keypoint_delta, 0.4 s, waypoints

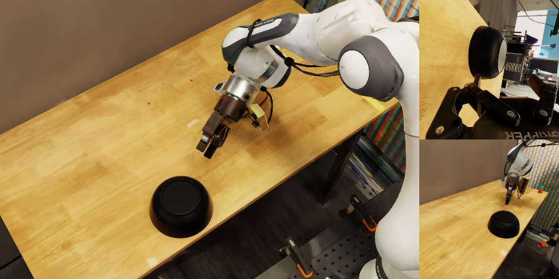R -12 1080 682, -50 40 -77, -20 -92 -35, 83. Camera 1181, 0 83 56, 100 0 0

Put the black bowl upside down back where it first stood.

R503498499506500497502500499
